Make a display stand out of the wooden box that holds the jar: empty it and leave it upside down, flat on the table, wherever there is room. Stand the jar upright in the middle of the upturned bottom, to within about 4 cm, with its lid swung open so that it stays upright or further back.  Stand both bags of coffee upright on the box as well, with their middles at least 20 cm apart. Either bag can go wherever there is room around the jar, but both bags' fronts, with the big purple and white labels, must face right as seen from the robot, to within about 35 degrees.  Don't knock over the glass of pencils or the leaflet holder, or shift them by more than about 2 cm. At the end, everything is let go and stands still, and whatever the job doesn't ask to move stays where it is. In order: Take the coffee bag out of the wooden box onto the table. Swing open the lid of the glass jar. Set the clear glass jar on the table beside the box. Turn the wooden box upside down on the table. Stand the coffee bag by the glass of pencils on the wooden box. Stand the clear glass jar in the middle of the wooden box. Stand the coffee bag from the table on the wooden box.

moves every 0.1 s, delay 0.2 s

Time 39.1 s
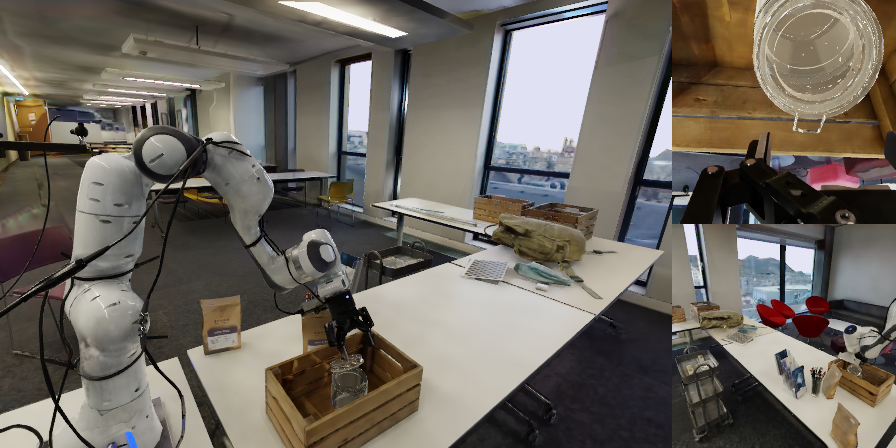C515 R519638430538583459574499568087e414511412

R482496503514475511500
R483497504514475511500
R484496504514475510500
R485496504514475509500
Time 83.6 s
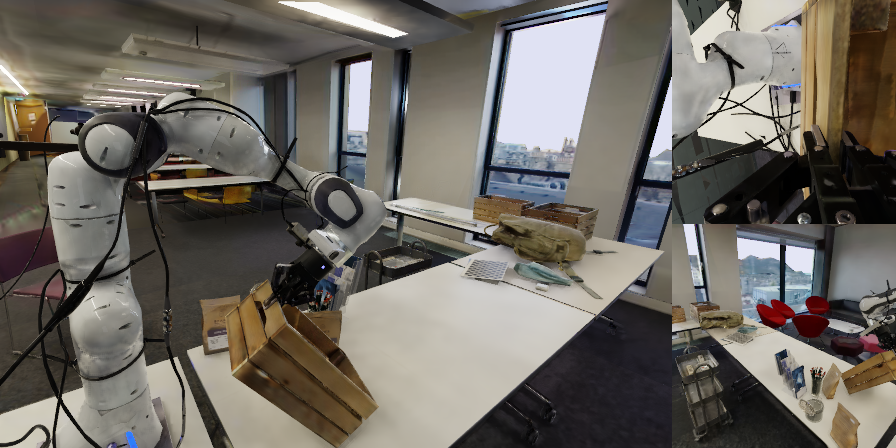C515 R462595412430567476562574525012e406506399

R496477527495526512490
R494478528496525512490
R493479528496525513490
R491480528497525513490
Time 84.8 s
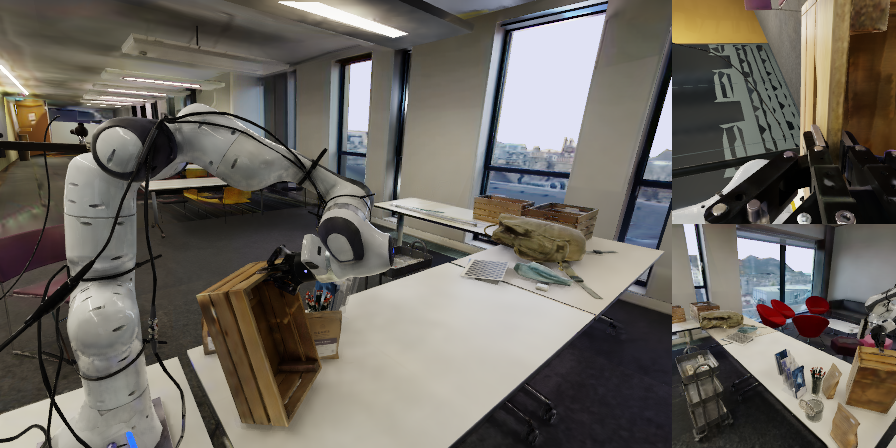C515 R452586441413532538530595489012e412508400

R482491524506528512490
R484492522507528512490
R485492521507528512490
R487495518507525512490
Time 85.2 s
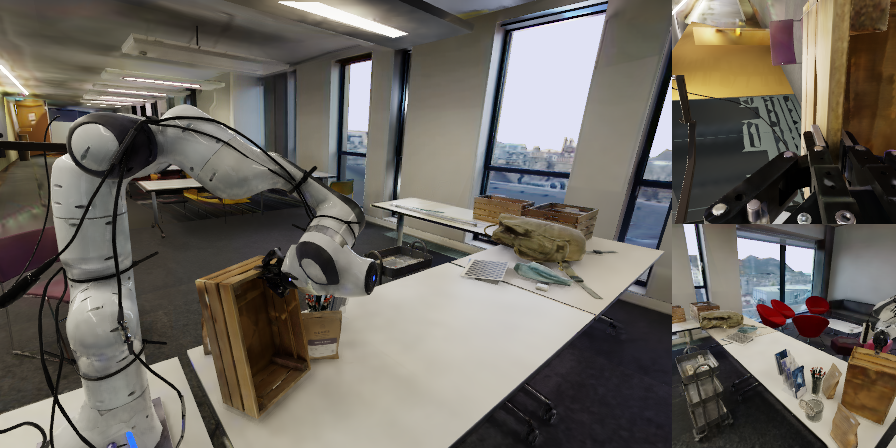C515 R448587448422521559518598489012e407506395

R489496515507521511490
R491497512506517510490
R493497510506513508490
R496498507505509506490
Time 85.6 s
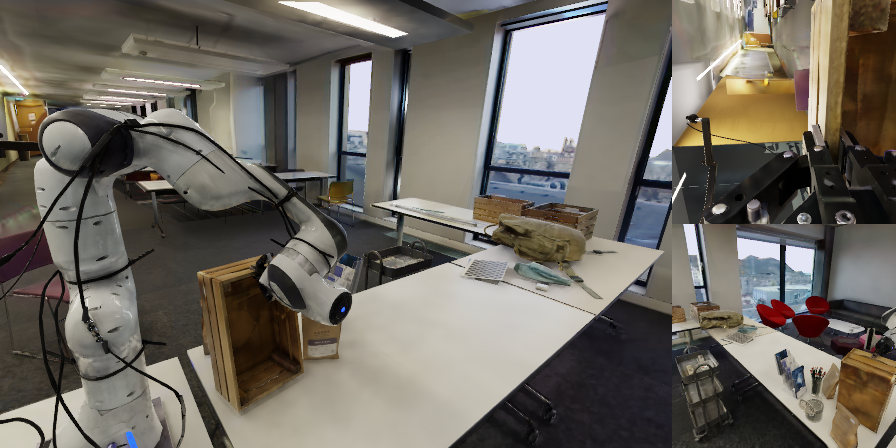C515 R445589454435509575507600494012e402505391

R499499503505507505490
R501501501504505504490
R502503500505504505490
R502505500505503505490
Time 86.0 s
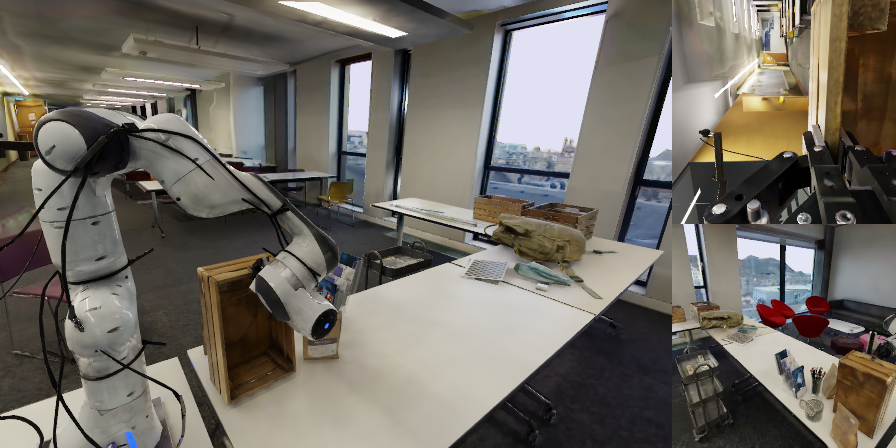C515 R443590456440503580502600498012e401505391

R502504500504502504490
R501503499503502504490
R501502499502502503490
R501502498502501502490
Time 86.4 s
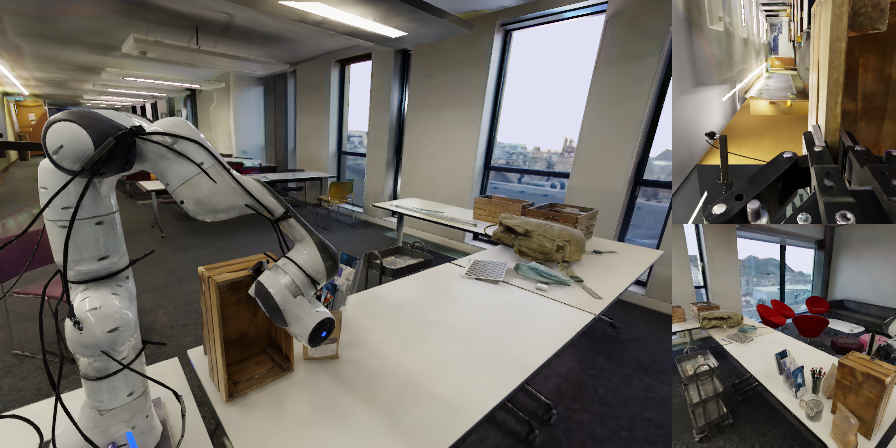C515 R443591457441499581500600501012e403506392

R501501498
R501501498
R501501498
hold
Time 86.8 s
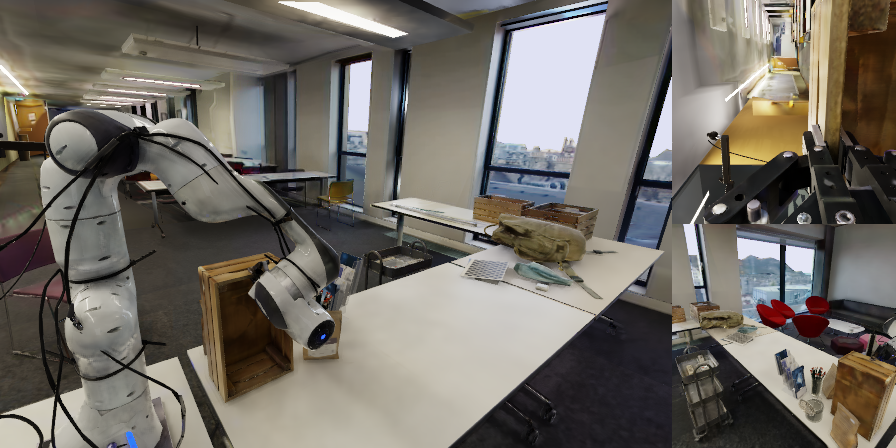C515 R443591457441498581499600502012e404506393

hold
hold
hold
hold
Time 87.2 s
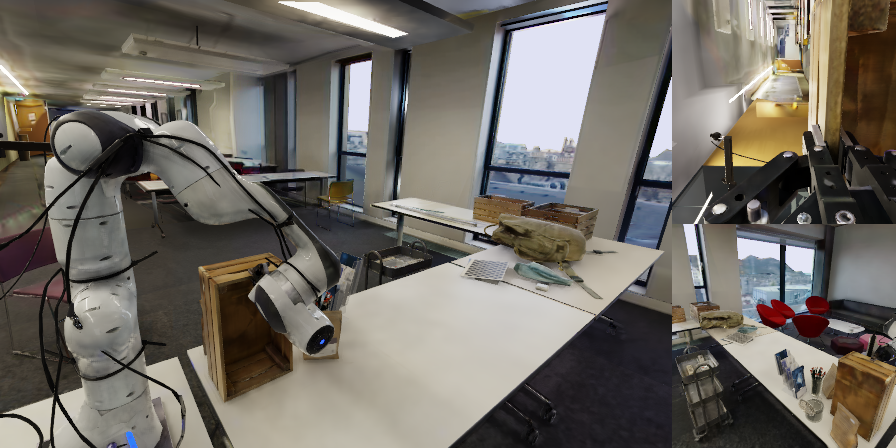C515 R443592456442496581498600503012e406506393

hold
R508497490503500503490
R515496479506500505490
R524497468510500508490
R530498459513499510490
R530500458513498510490
R530503458513497510490
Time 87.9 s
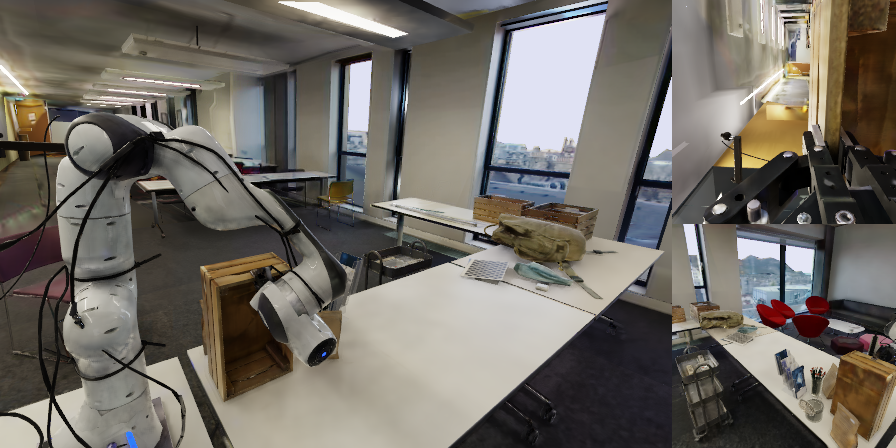C515 R446592452444490582494599509012e412508395

R529506458513496510490
R527507460513496509490
R527511460512496509490
R527514459512496508490
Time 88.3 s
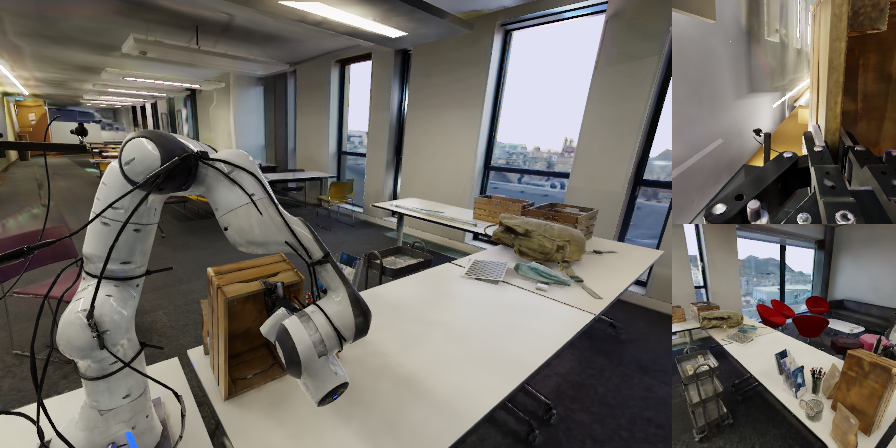C515 R455592440447474581485597522012e429517399

R525515461511496507490
R526519461509495506490
R526522460507495504490
R524524463504495502490
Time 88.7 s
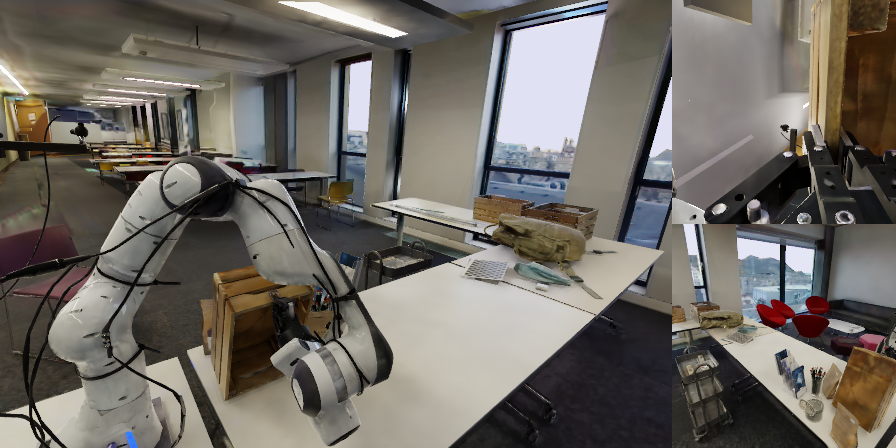C515 R463595430450460577477592533012e443528399

R524529462501495500490
R524533462499495499490
R522534464497495498490
R521538464496495497490
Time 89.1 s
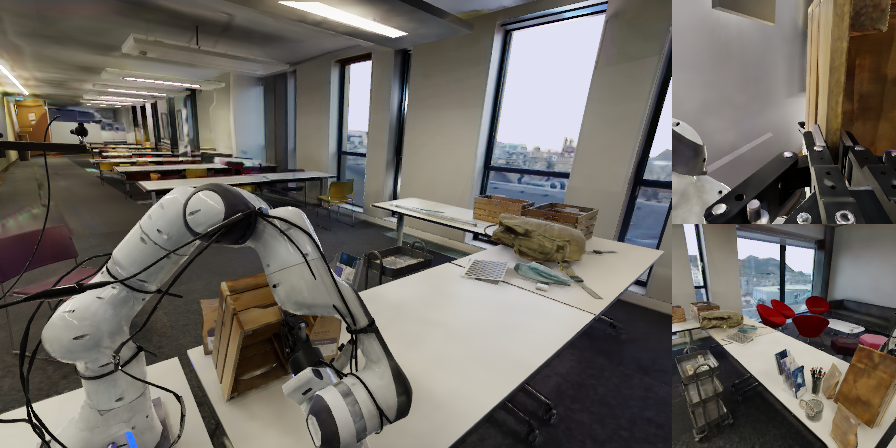C515 R470599420452452574473588540012e453539395

R521543465494495496490
R520547468492495494490
R520553469490496493490
R521557469489496493490
